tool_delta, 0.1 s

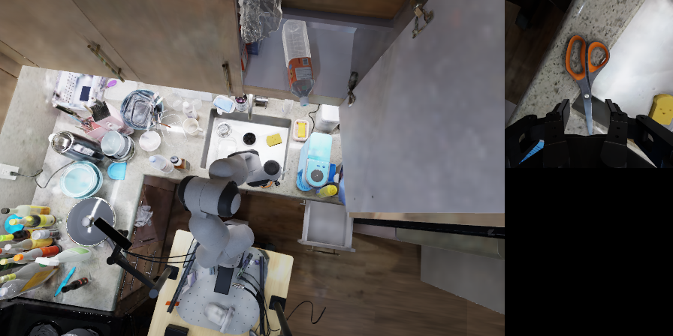R 119 1432 204, 10 99 3, -42 2 91, 43. Camera 1532, 0 99 17, 100 0 0

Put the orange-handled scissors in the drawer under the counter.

R496499523499500501501
